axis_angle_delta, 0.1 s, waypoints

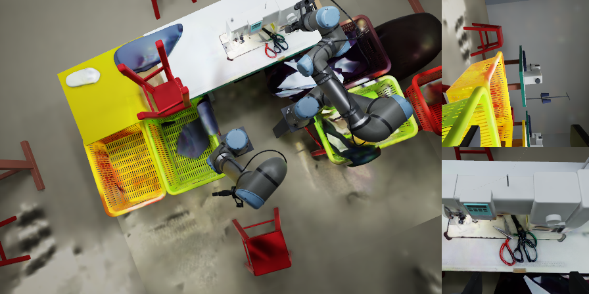R 368 -262 1147, 47 0 -88, 2 -100 1, 87. L -227 462 759, 30 95 -5, 9 2 100, 88. Camera -145 281 2401, 10 1 -100, -40 -91 -5

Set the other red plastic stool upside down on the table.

left position: -6.5 -2.3 -3.7; rotation: 0.16 -0.12 0.98 14.3; gripper: 8.7
